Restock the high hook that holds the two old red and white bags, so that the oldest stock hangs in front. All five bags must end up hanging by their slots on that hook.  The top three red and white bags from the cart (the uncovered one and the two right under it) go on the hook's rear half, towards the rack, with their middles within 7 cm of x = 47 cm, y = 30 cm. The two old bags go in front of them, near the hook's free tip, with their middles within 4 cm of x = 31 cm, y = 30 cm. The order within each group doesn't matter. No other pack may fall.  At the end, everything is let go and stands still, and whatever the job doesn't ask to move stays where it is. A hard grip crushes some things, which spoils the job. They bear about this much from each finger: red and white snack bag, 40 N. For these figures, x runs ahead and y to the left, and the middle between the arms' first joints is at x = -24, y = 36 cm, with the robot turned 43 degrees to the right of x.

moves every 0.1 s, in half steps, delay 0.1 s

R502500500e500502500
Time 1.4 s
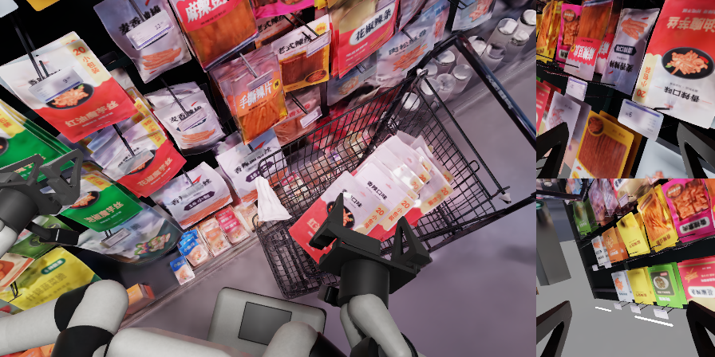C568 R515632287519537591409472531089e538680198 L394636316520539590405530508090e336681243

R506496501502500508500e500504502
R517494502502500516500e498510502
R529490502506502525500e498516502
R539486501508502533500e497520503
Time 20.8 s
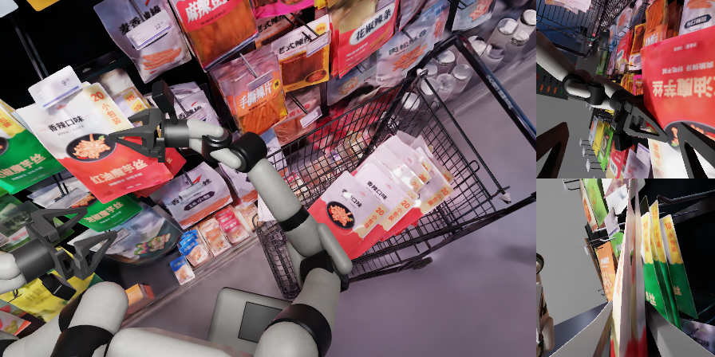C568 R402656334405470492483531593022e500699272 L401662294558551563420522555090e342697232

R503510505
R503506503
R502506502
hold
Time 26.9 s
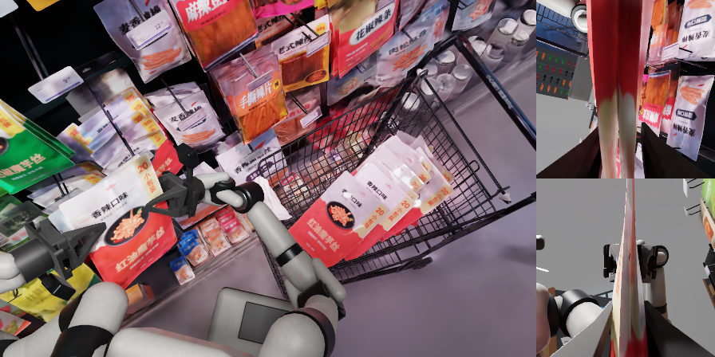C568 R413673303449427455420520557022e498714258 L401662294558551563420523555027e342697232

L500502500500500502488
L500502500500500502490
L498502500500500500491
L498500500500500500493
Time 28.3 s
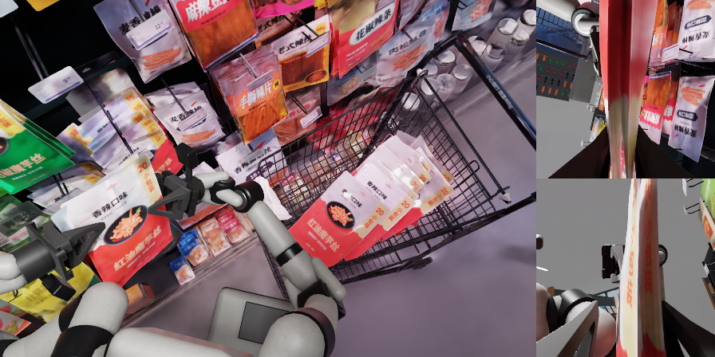C568 R413673303449427454420520557048e498714259 L401662294558552563420521556017e342697232

L502496498
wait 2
R515524513498506500500
R529546528497512503500
R525544527496512501500
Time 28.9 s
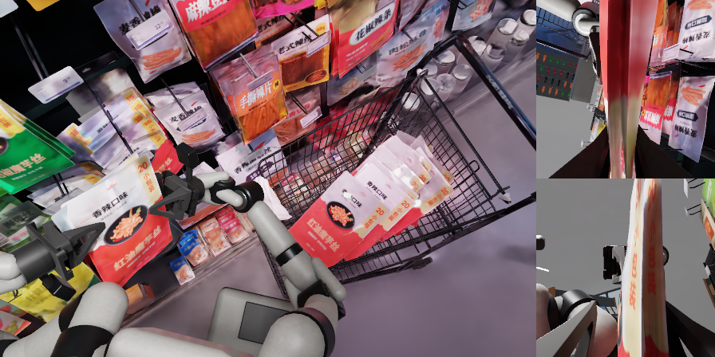C568 R413673303449427454420520557050e498714259 L401662294558552563420522556017e342697232

R528552531493514497500
R536558533496518499500
R532552532498516498500
R536544531498520492518
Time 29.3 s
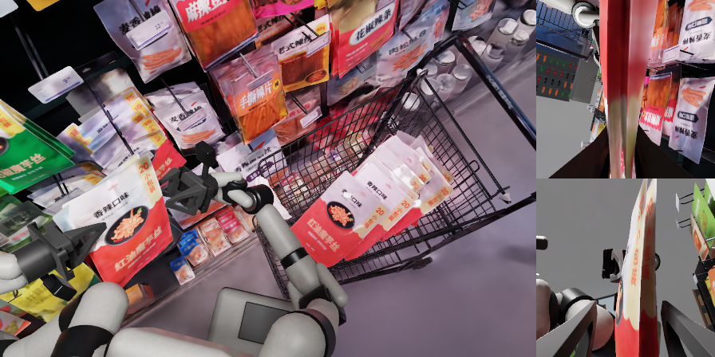C568 R419678308449424460424518562050e499716256 L402663293558552563420522556017e342697232

R543532533504522491518
R550532538504526489510
R530530524502516491500
R525524519502514491519
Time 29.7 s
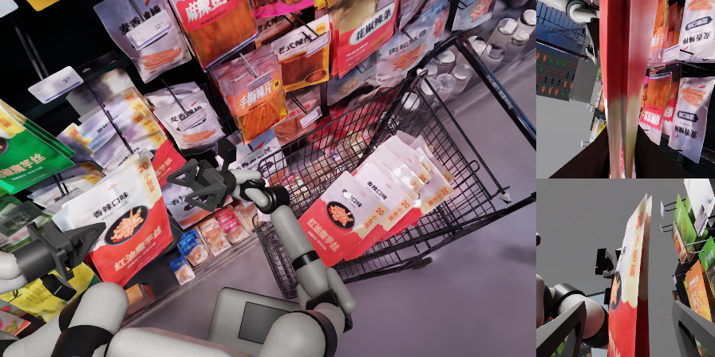C568 R427683315442426466433519572066e503716254 L401663293558552563420522556017e342697232

R525518519502514491519
R528520522502516491512
R521520520502514491500
R518518514502510491500
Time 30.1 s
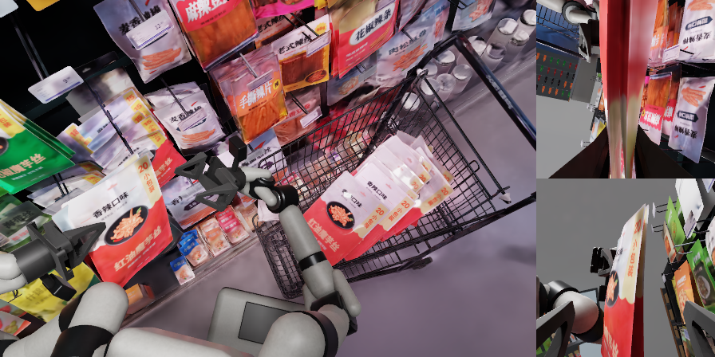C568 R431684317438428469439519577085e505715253 L401663293558552563420522556017e342697232

R517518512500510492500
R518518514501510494500
R518516514503510493500e518490500
R516516515503510493500e518488500
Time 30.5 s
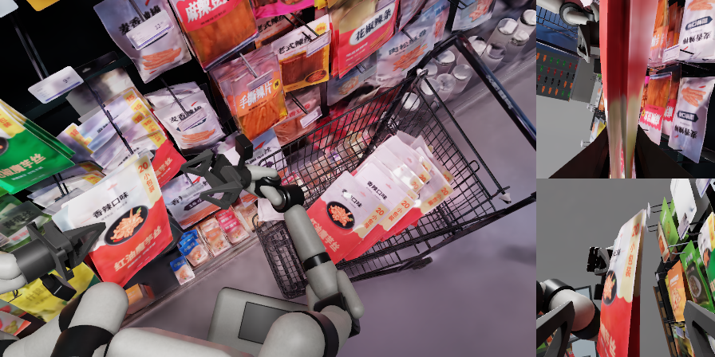C568 R434685319436429470443519580085e506715252 L401662293558552563420522556017e342697232

R511520512498508492500
R506516509499506496500
R505516505
R505514505
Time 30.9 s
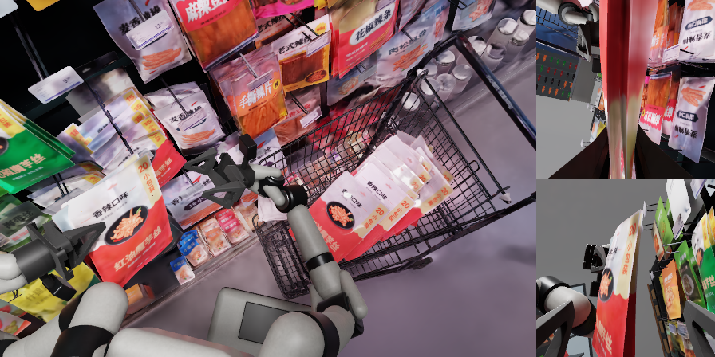C568 R435685320434430472445519582085e508714252 L401662293558552563420522556017e342697232

R505514505
R505514505
R503512503
R502508502
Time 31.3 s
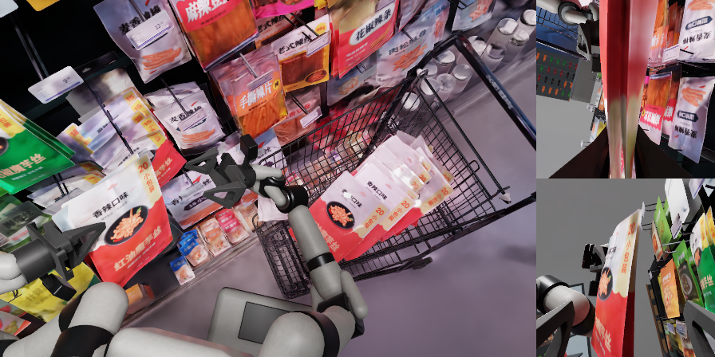C568 R435686320434431472446519582085e508714252 L401662293558552563420522556017e342697232

R502504502
hold
hold
hold
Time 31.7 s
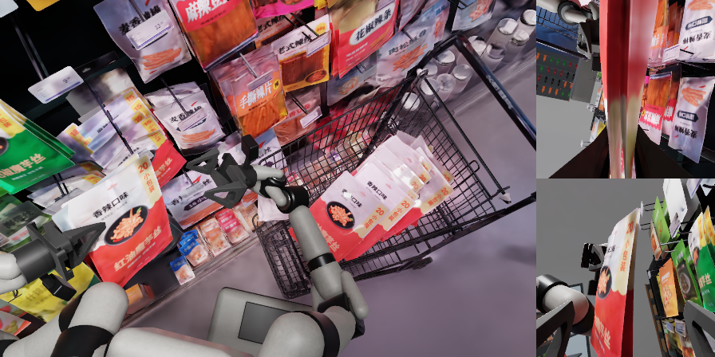C568 R435687320433431473447520582085e508714252 L401662293558552563420522556017e342697232

hold
R498498502498500498500e500500500
R499496513497504497500e498502498
R502494526494512493500e495506497
R504490542490518490500e490512494
R505490550487522487500e484516493
R510494561484526483500e480520492
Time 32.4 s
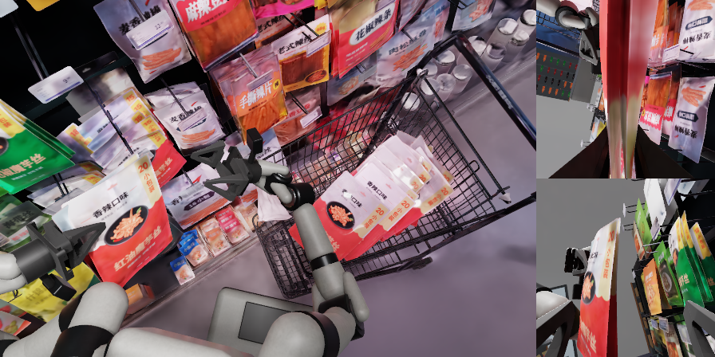C568 R437686327426435484457527586085e508715251 L401662293558552563420522556017e342697232

R520494569481532482500e477522491
R534502576477538481500e475524489
R548516577472544478500e474526485
R567532579469548474500e471526482
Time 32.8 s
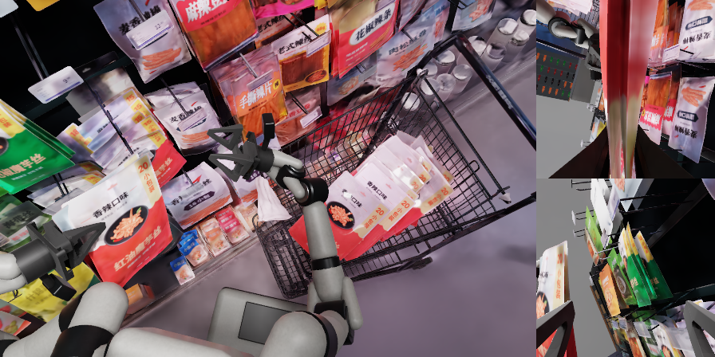C568 R443687343417446513485545588085e504719249 L401662293558552563420522556017e342697232

R588546572465550473500e469526482
R609562565461554472500e469526480
R626578549458558471500e468524479
R643592531454560470500e466524477
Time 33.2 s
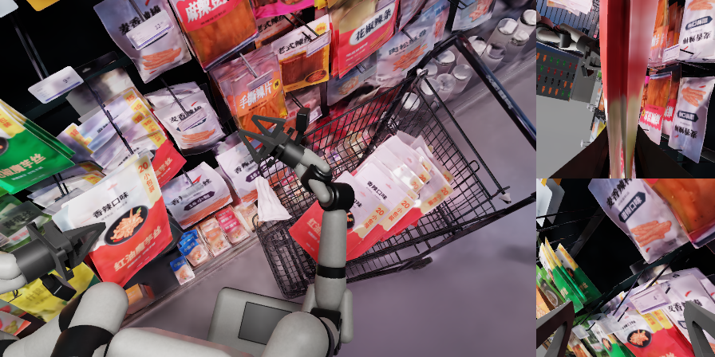C568 R464698358421473556529564571085e499724245 L401662293558552563420522556017e342697232

R653602506451560472500e466522475
R660608480449560473500e466520475
R660612453449558473500e466518475
R656612429447554475500e466516477
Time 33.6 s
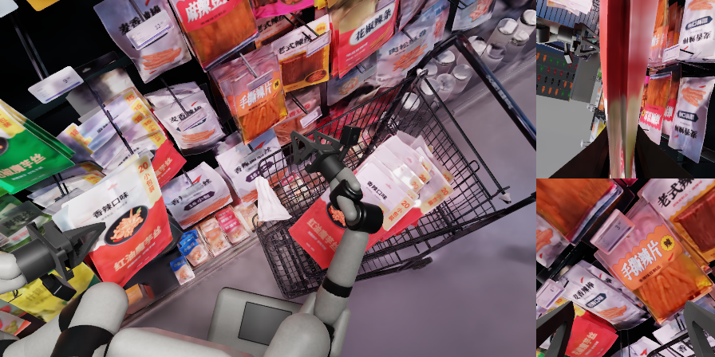C568 R497718358452513587566570526085e493728240 L401662293558552563420522556017e342697232

R645606409448552479500e468514479
R628594397450548481500e470512478
R606580391453542484500e473510482
R587566396460534487500e476508485
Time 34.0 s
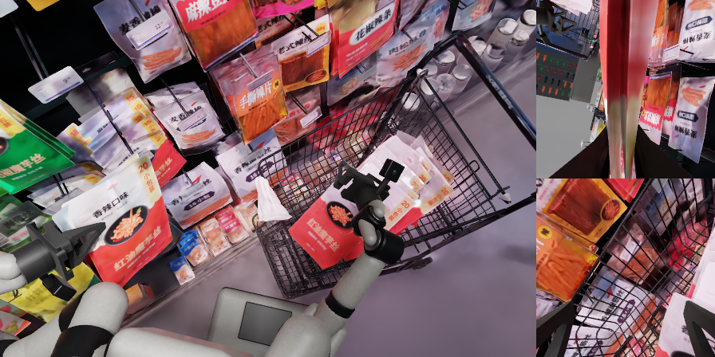C568 R527739340490550586577558475085e488731236 L401662293558552563420522556017e342697232

R565550409467528489500e478506486
R543538427474520494500e483504489
R521520456485512497500e488502494
R506508482494506499500e493502497
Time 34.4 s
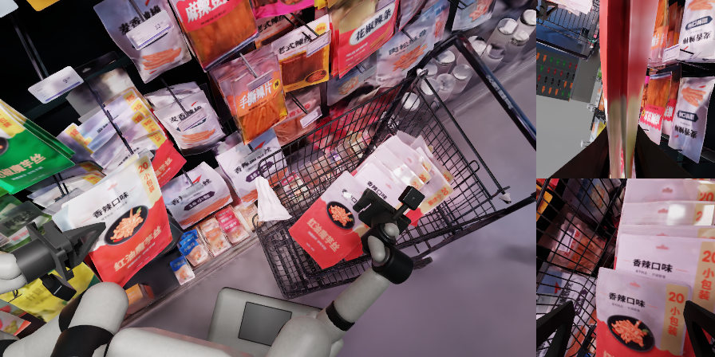C568 R539748325508566574575545452085e486732233 L401662293558552563420522556017e342697232

R499502494
R495502497
R497502497
R497502497
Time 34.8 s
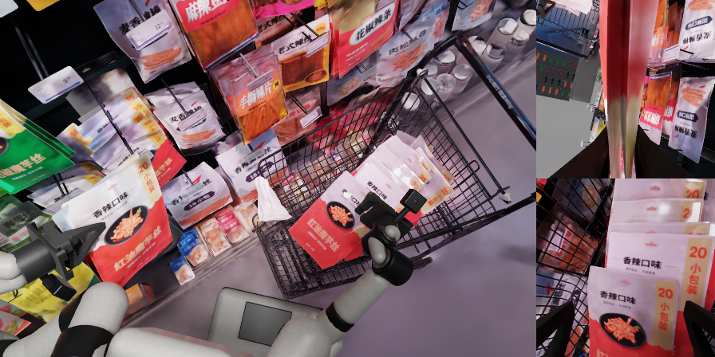C568 R541749322511568572574543448085e485732233 L401662293558552563420522556017e342697232

hold
hold
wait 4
R499524506492498508500
R499548513481496515500
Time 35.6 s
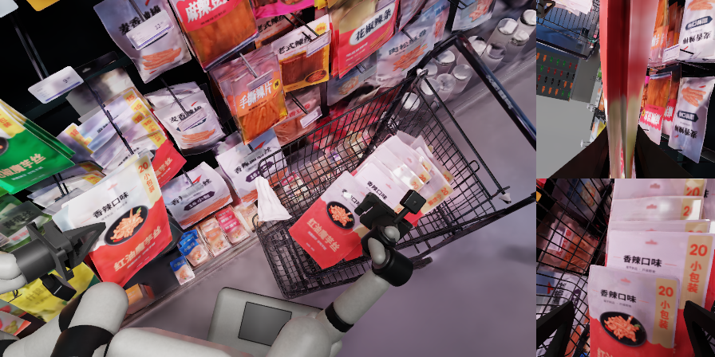C568 R540749322510569572574543448085e485732233 L401662293558552563420522556017e342697232

R499558513477494516500
R500536518482494512500
R503534512484496510500e511484539
R504518507491498504500e502490526
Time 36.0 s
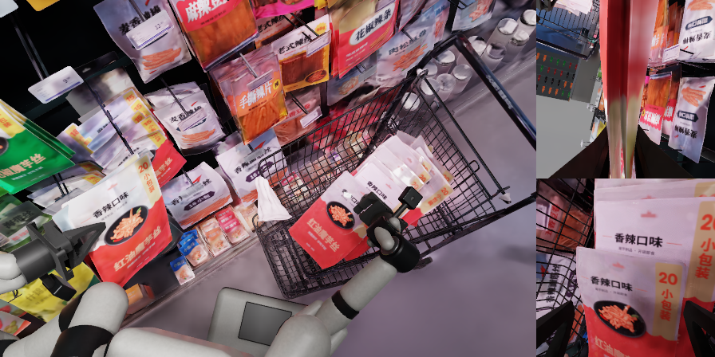C568 R539761323499580561570544444085e488729239 L401662293558552563420522556017e342697232

R500510508497498505500
R497516505495498505500
R498520502493498506500
R501514504
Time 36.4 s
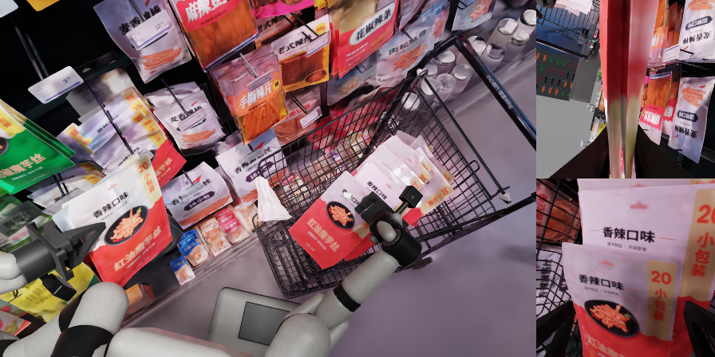C568 R539765324496582556569543442085e489728243 L401662293558552563420522556017e342697232

R503512503497498503500
R502514502494498501500
R505512503494498501500
R505510503
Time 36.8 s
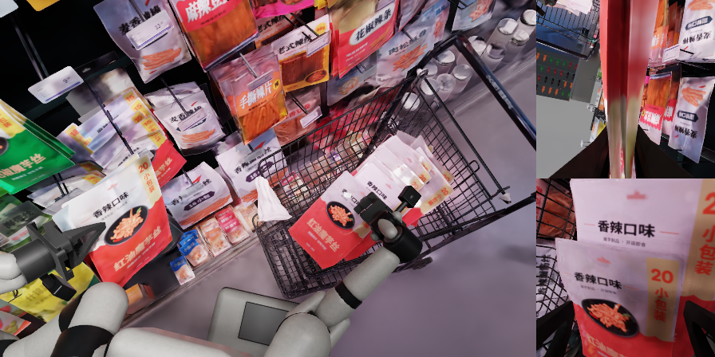C568 R538767324493584554568544441085e490727244 L401662293558552563420522556017e342697232

R506504501
R506500501
R505500503
R503498503
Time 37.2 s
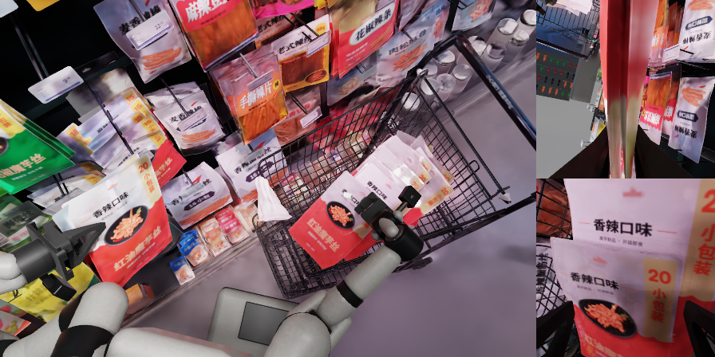C568 R539769324492585553568543441085e491727244 L401662293558552563420522556017e342697232

R505498503
R503498503
hold
hold
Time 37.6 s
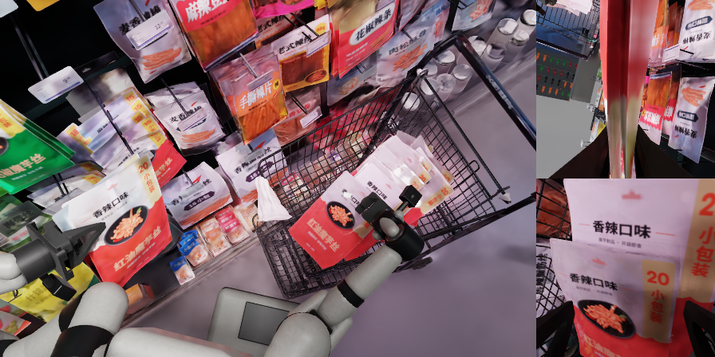C568 R539769324492585553569543441085e491727244 L401662293558552563420522556017e342697232

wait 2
R500506502
R501510504
R503510503
R502512502
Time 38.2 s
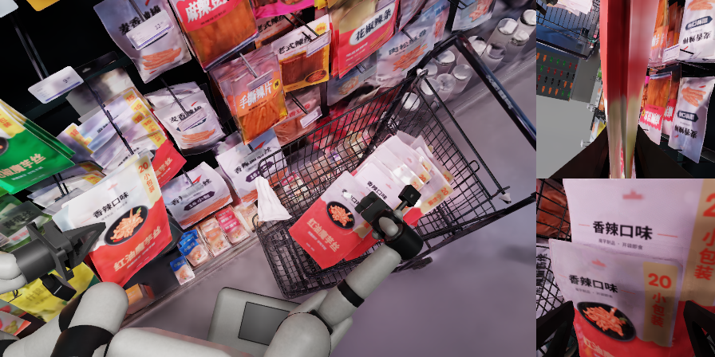C568 R539770324492585553569543441085e492727244 L401662293558552563420522556017e342697232

R503512503
R501510504
R502512502
R502512502
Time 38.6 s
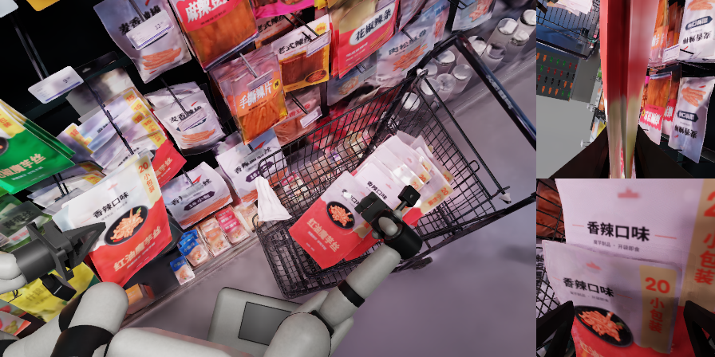C568 R539772325492585553569543441085e492727244 L401662294558552563420522556017e342697232

R500510500
R500512498
R500514498
R502514498
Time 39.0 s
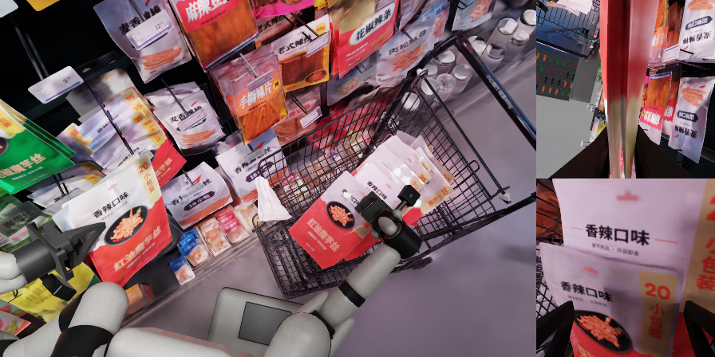C568 R540774326492584553569543442085e493727244 L401662294558552563420522556017e342697232

R502514498
R500514498
R500512498
R500514498
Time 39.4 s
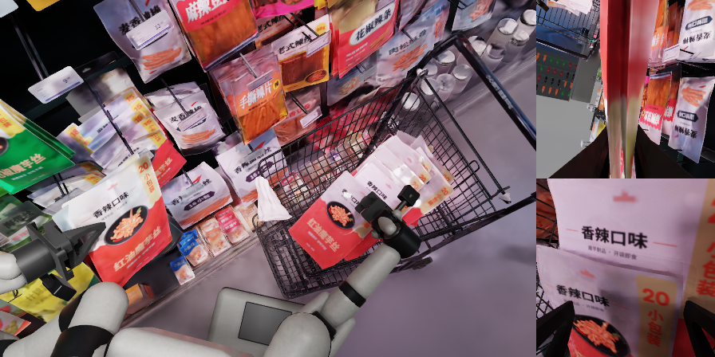C568 R540775326493584554569543442085e493727243 L401662294558552563420522556017e342697232

R499518496
R499516496
R499516496
R499518496
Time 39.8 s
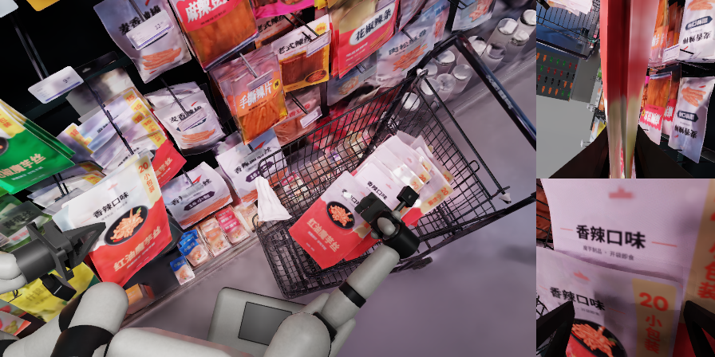C568 R540777327493584554569543442085e494727243 L401662294558552563420522556017e342697232

R499516496
R499512494
R500500500500500500500
hold
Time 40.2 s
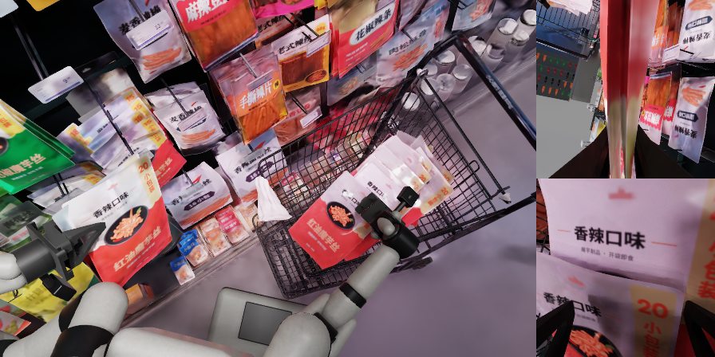C568 R540779327493584554569543442085e494727243 L401662294558552563420522556017e342697232

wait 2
R496500501498500500494
R495500503496498501494
R491502506498498502488
R487508505501498504488
R492506502504496507488
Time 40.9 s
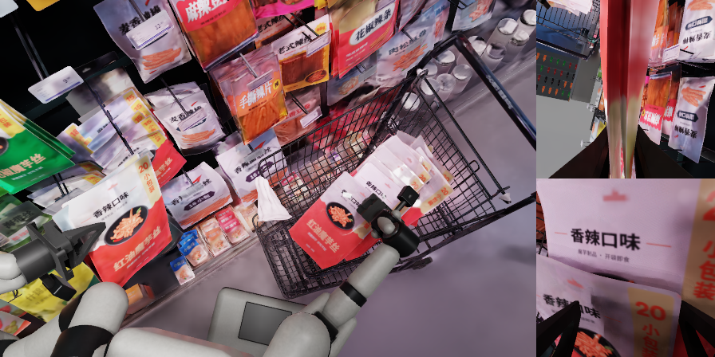C568 R541779327493584553569542442075e494727243 L401662294558552563420522556017e342697232

R500504498506496509488
R501504496508496508488
R502502498508496508488
R503504495503500503488
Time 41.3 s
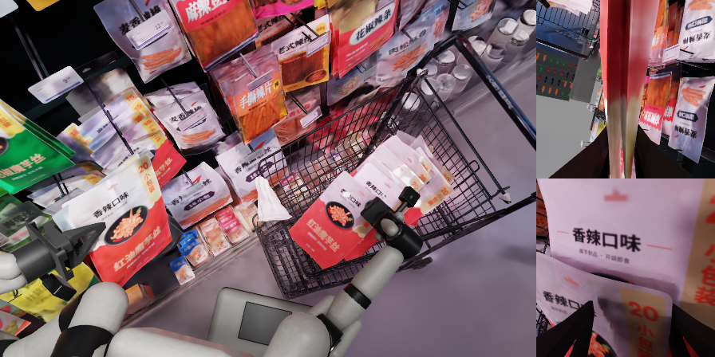C568 R541779327489582556570547445052e497726242 L401662294558552563420522556017e342697232

R505506495498502498488
R503504497497502497488
R500502500498502498488
R495500503503500503488
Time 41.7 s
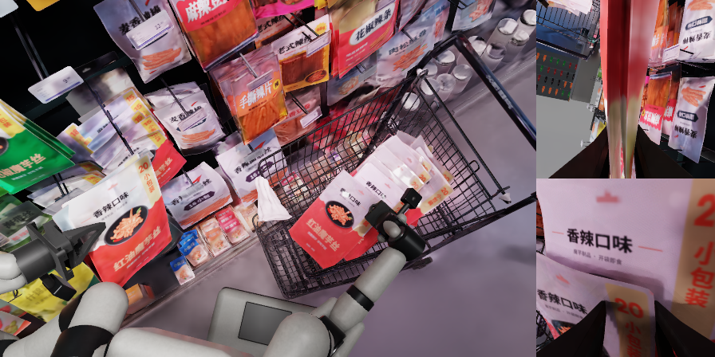C568 R542780326489582556570546445036e498726241 L401662294558552563420522556017e342697232

R491498504506498507488
R488486501510496510488
R485476497513494511488e515504474
R480470492513494513488e514504470
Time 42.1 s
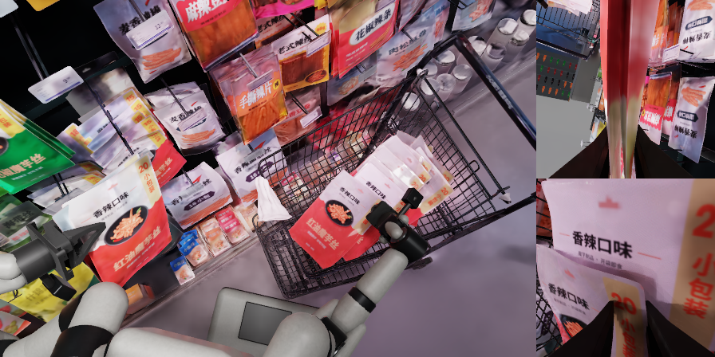C568 R542779327487581558570549447023e499726240 L401662294558552563420522556017e342697232

R475468491511494514490
R471464488514490517492
R469458491519488522493
R465458490512490518495
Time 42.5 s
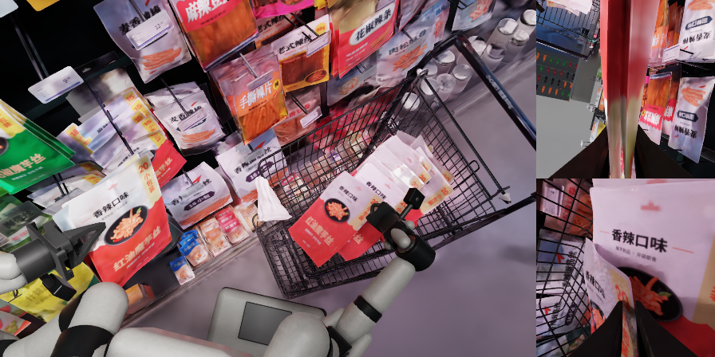C568 R538769327476570567567562458008e501727235 L401662294558552563420522556017e342697232

R467458491502496508495e487506497
R476474495
R487494497
R497504495
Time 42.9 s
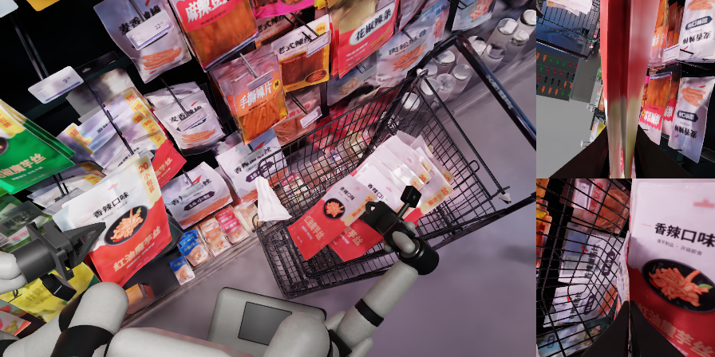C568 R534762326471567569565567463001e501727234 L401662294558552563420522556017e342697232

R497504495
R497504495
R497504497498500502504
R497504497
R497504497
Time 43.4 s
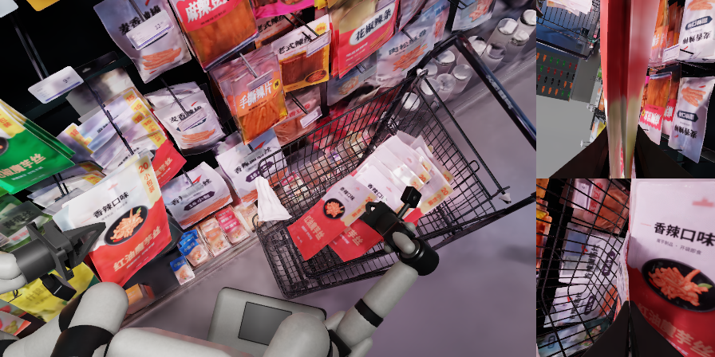C568 R534762326471566569565567463000e501727234 L401662294558552563420522556017e342697232

R497502497
R498502498
R498502498
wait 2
R495486513500504500500
R492472528500506500500
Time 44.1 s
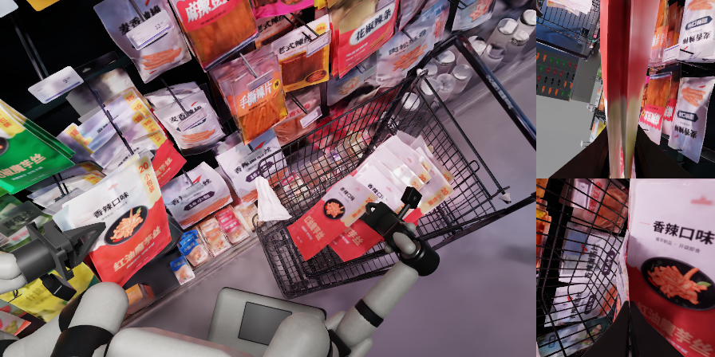C568 R534762326471567568564567462000e500727235 L401662294558552563420522556017e342697232

R498468556500518498500
R510472578500528498500
R512480563502524498500
R524470568503526495500
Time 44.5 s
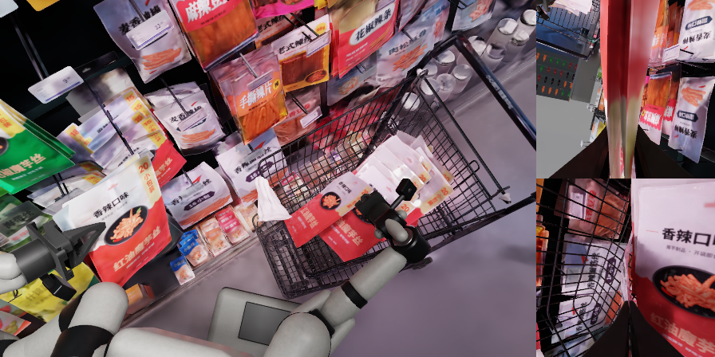C568 R531761333476570567558566452000e492726246 L401662294558552563420522556017e342697232

R531472573501532496500
R524468570503526495500
R524474568505526495500e466458567
R529486573501532496500e464448574
